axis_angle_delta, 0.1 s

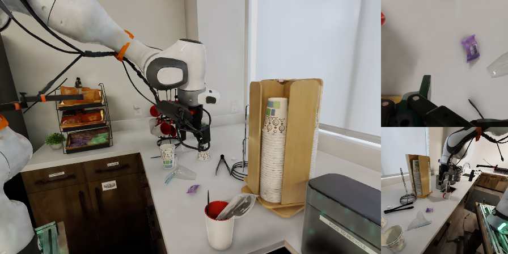R 527 -14 255, 11 21 -97, -10 97 20, 89. Camera 138 -563 501, 56 79 -25, 81 -59 -5

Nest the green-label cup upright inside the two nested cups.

position: 8.1 7.2 0.1; rotation: 0.72 -0.05 -0.69 21.0
